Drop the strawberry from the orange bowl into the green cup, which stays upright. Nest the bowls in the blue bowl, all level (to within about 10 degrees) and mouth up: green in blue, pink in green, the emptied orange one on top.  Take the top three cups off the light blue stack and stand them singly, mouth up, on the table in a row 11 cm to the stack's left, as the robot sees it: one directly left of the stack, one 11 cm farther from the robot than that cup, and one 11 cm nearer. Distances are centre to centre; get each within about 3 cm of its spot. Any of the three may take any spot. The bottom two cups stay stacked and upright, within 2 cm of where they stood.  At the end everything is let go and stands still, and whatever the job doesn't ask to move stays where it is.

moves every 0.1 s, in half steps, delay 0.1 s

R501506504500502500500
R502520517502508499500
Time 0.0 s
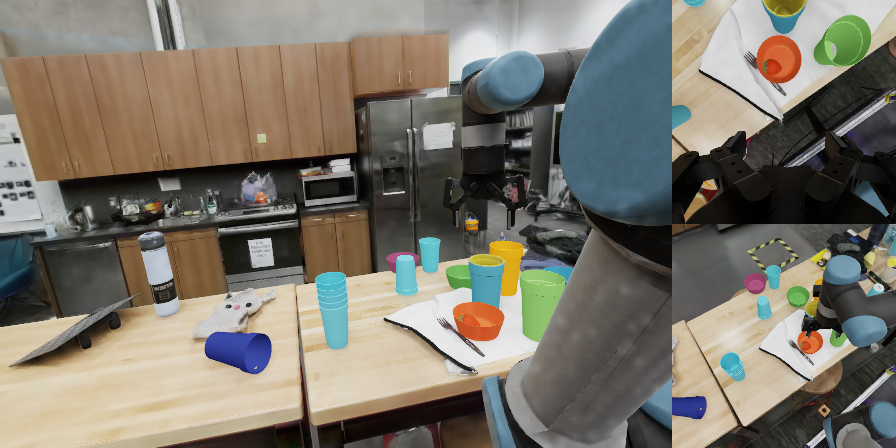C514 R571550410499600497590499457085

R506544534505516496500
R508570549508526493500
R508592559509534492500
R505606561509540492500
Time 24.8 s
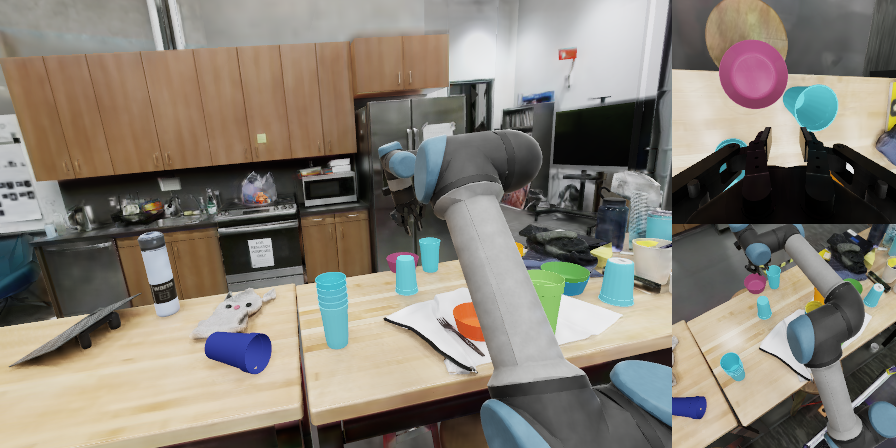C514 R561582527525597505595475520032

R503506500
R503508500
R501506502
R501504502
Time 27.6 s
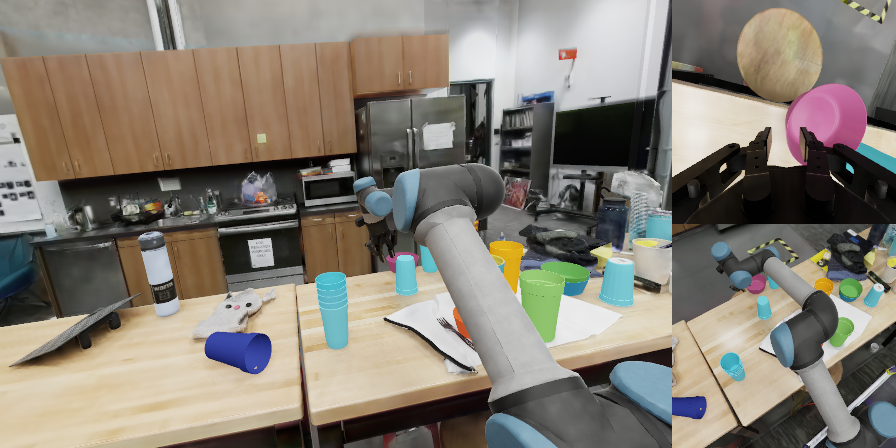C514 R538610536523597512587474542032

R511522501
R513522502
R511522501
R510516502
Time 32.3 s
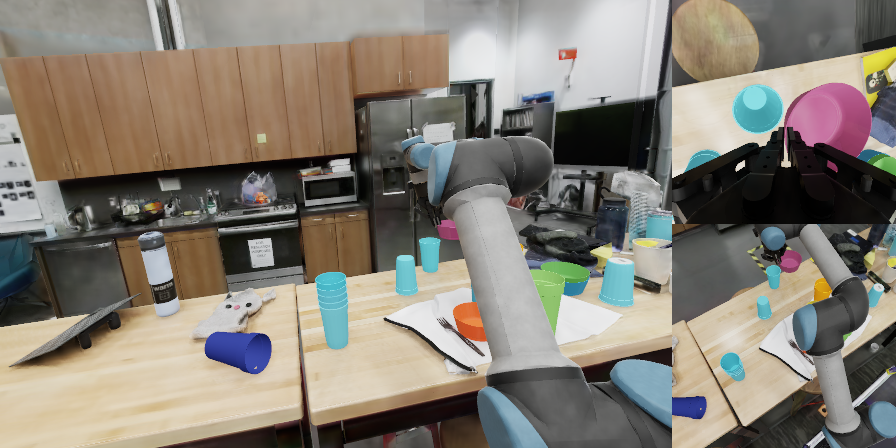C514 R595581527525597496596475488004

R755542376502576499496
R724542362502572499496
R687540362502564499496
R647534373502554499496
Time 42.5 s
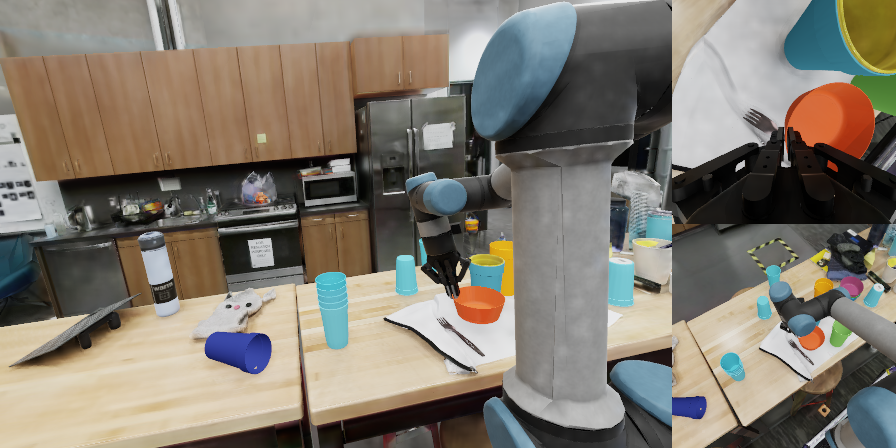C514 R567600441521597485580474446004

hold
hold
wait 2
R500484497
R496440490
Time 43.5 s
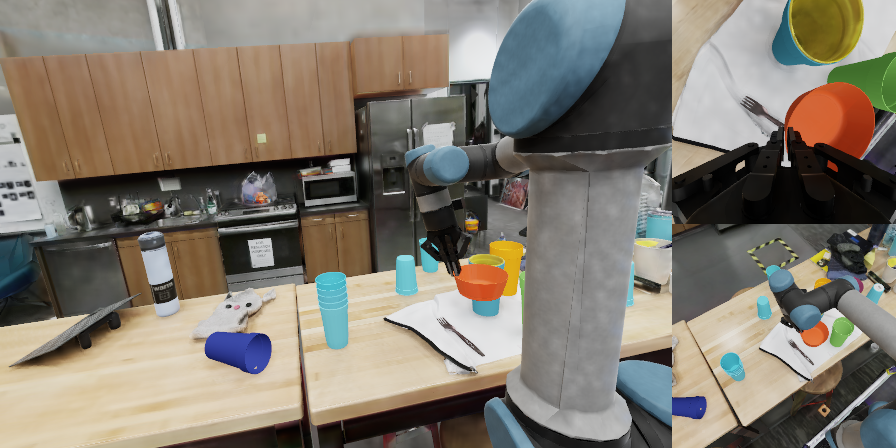C514 R566577436521597485580474446004

R494452481
R493488495
R494502500
R494502500
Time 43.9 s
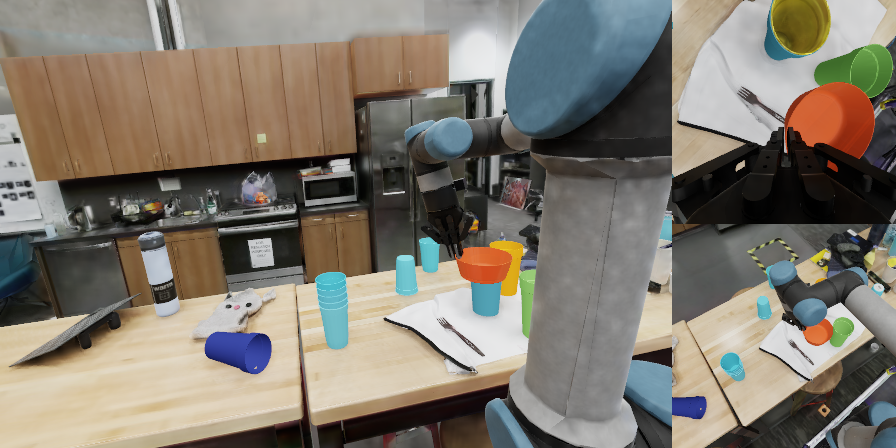C514 R566571433521597486580474446004

R496502498
R496502498
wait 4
R519498528500502500496
R579490595500506500496
R670484676500512500496
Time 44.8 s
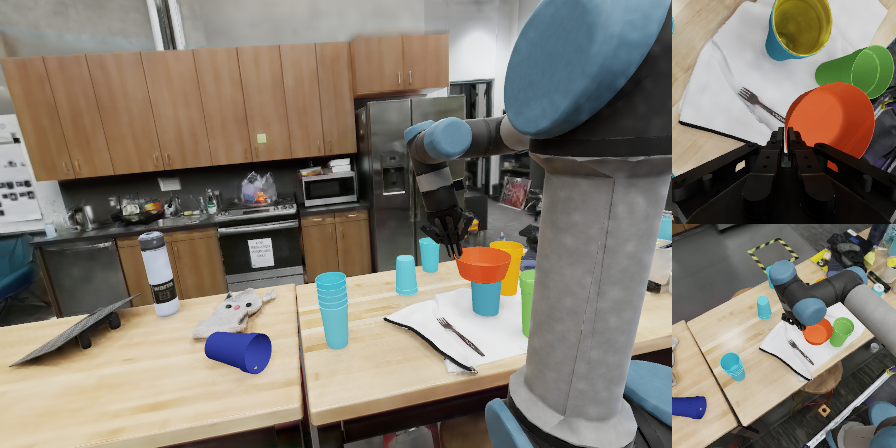C514 R569570439521597485580474445004

R759488718500518500496
R693496645500512500496
R714506619500512500496
R720512596500510500496
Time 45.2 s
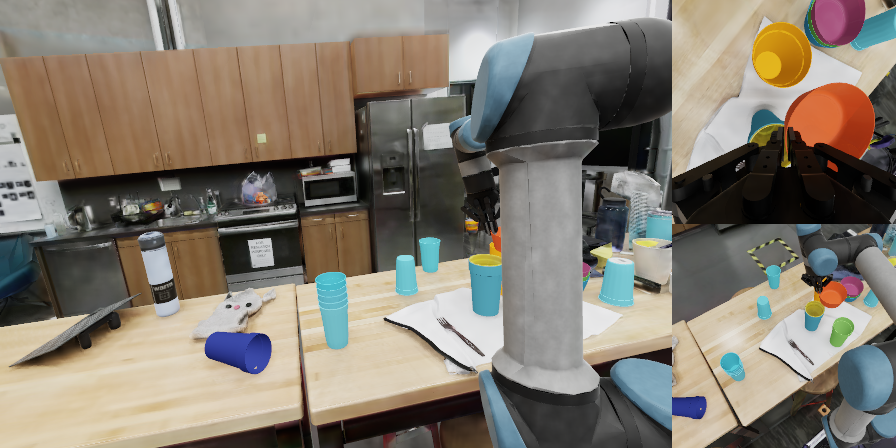C514 R604569468520597484575474439004

R694510581500510500496
R617508534500506500496
R545502509
R536502508
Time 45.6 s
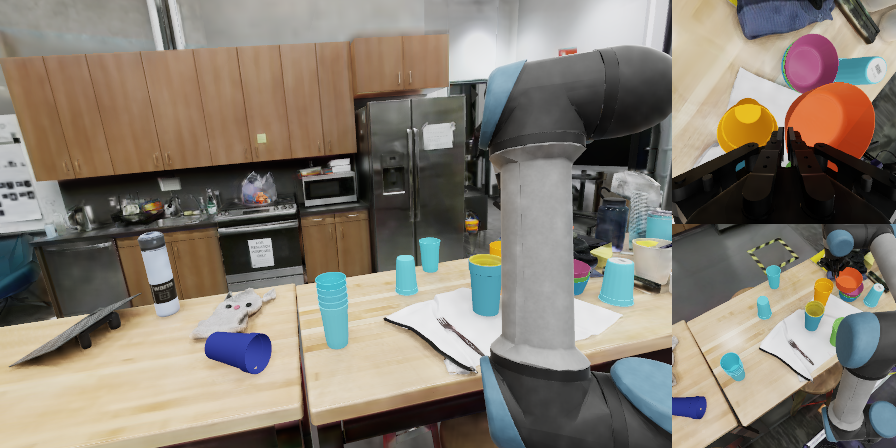C514 R633571479519597483572475435004

R506500500
R506500500
R506500500
R504500499
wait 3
R537538524500502500496
R603614562500506500496
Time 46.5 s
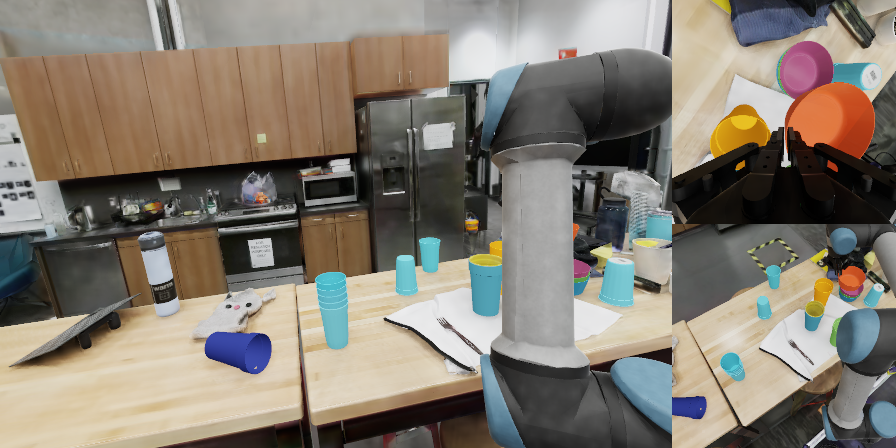C514 R634572480519597483572475435004

R629646571499508498496
R586598542
R528530511
hold
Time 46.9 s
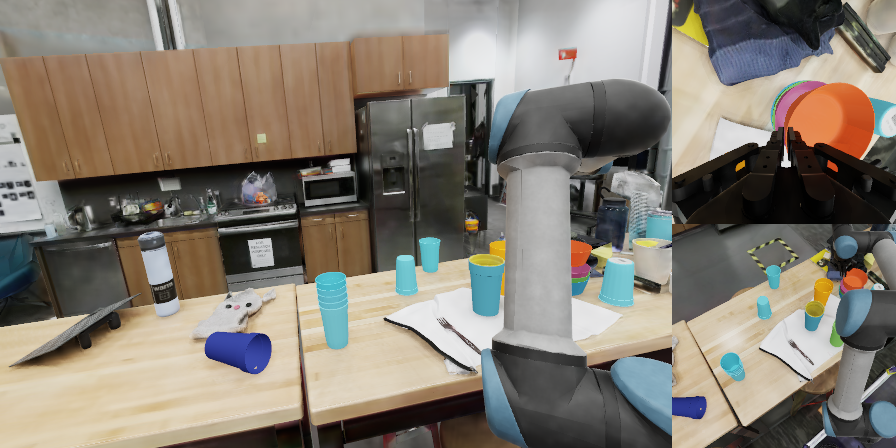C514 R651591489519596482569474433004

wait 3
R500512500
R500524500
R499532498
R499532498
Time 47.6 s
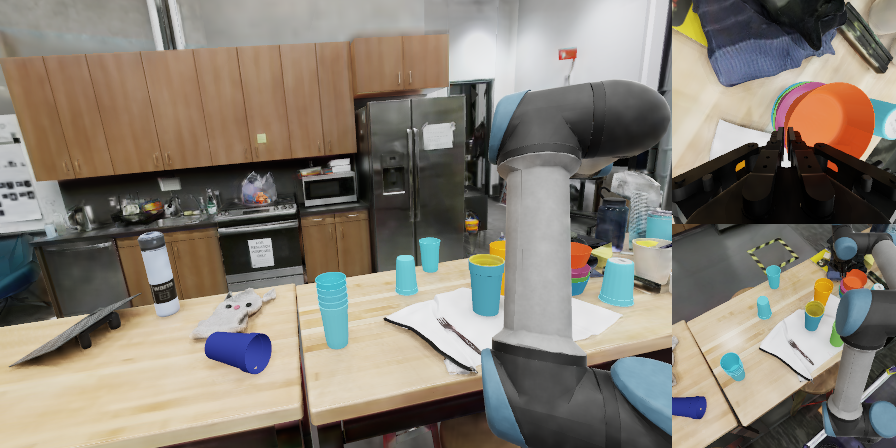C514 R651593489519597482569474433004

R499532498
R499530498
R499524498
R499520498
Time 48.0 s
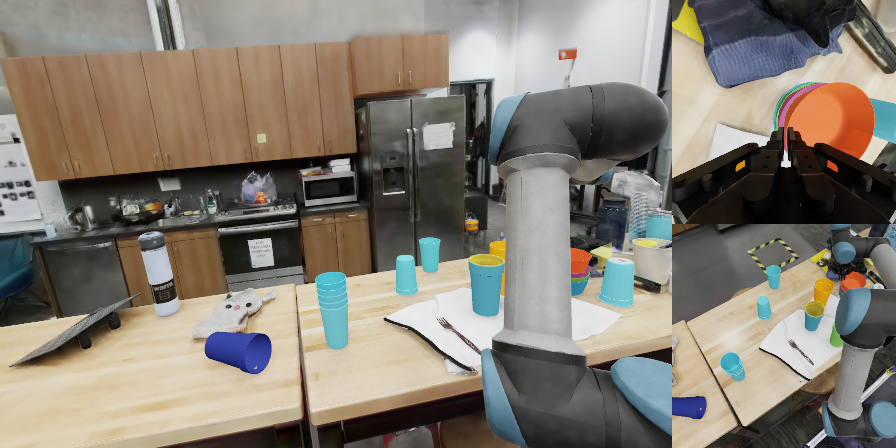C514 R651598489519597482569474433004

R499518498
R497514497500500500528
R497508497500500500528
R496494498498500501528
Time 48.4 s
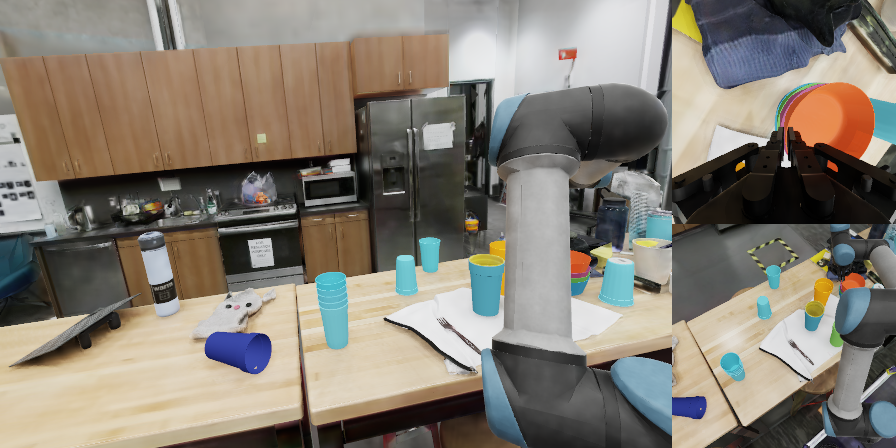C514 R651599489519597482569474433016

R494478502498500501516
R491470505
R493468504500500500540
R494466502500500500540
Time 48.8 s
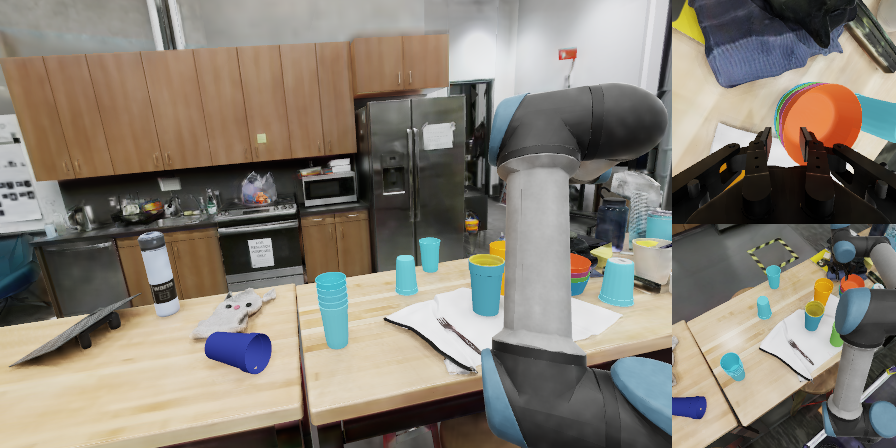C514 R651596490518596481569474433032

R496476501500500500540
R494488500502500499540
R494496500502500499527
R494496500500498500514
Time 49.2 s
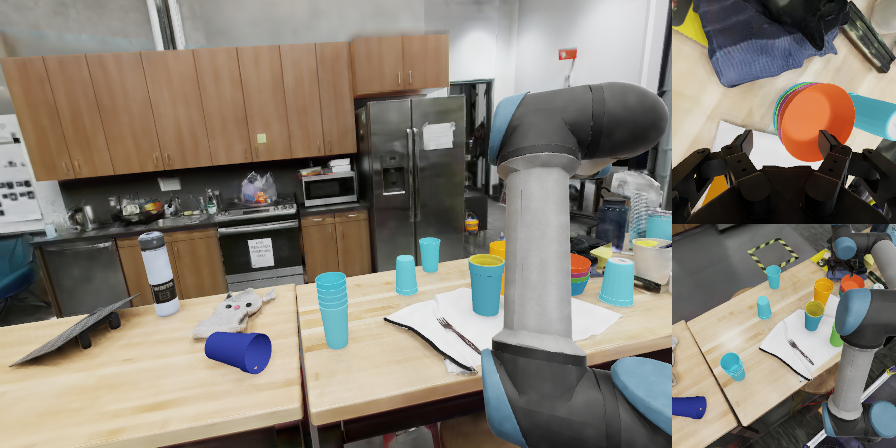C514 R651593490519596482569474432084

R493496501
R493498501
R496500501
hold
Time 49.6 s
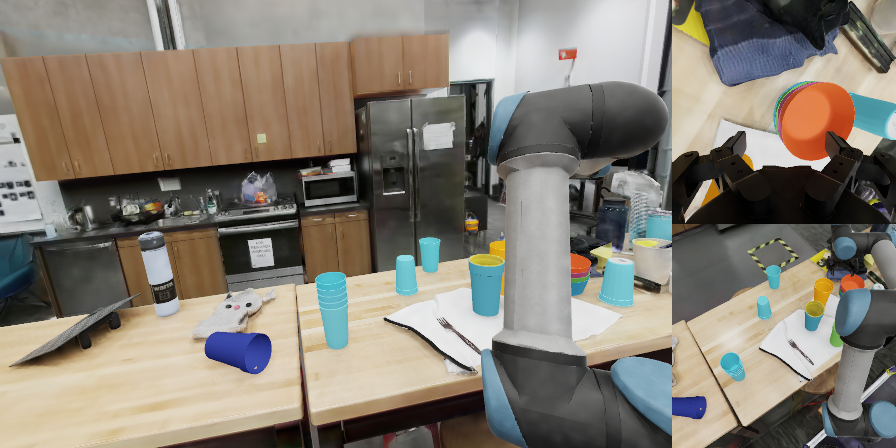C514 R650593490519596481569474433085

hold
R474492507501496502500
R406472520503486503500
R315446530505470506500
R232422526508458509500
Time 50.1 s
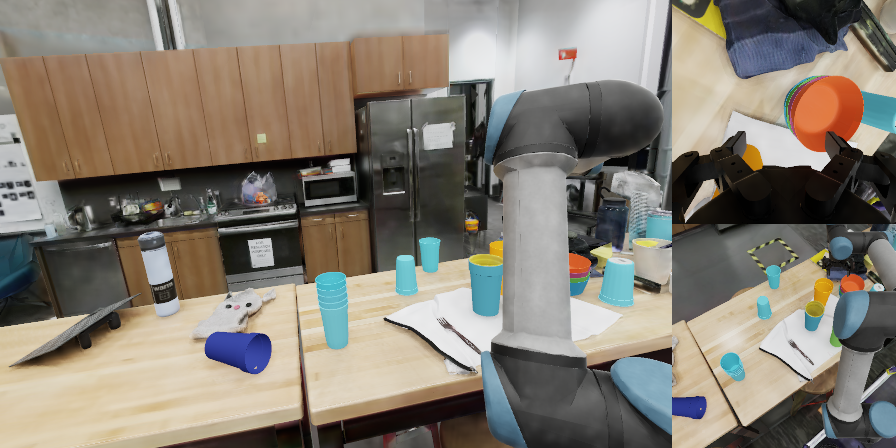C514 R635588493518597484575476438085

R186410504508450512500
R291440493504466507500
R295442473504466507500
R293440456504464507500
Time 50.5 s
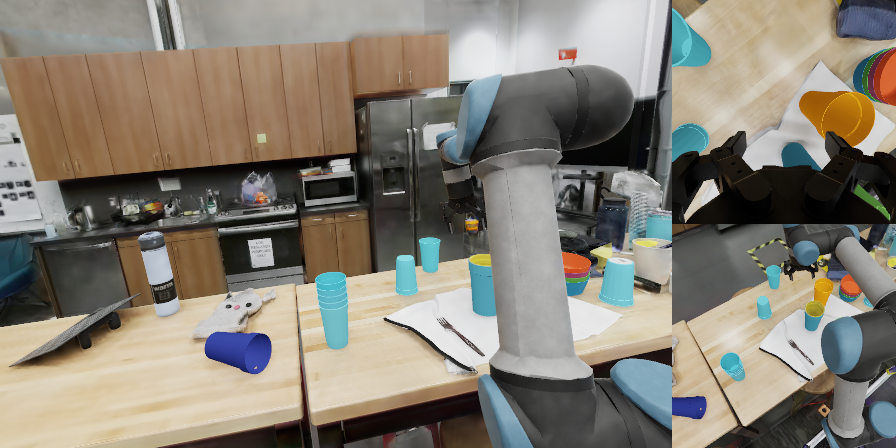C514 R593576493516598492589482457085

R256430438504458510500
R346454450501472507500
R431478475500488503500
R483494493
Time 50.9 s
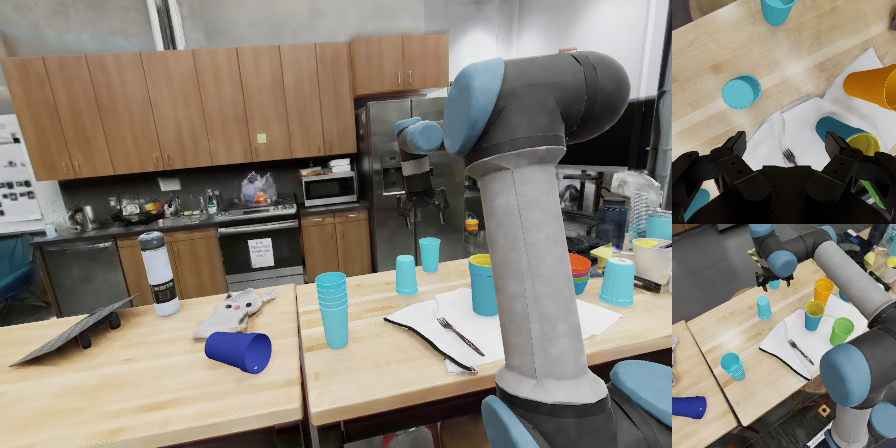C514 R559567484512599496596487476085

hold
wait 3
R477502491501496502500
R417508466501486504500
R338518426501470507500
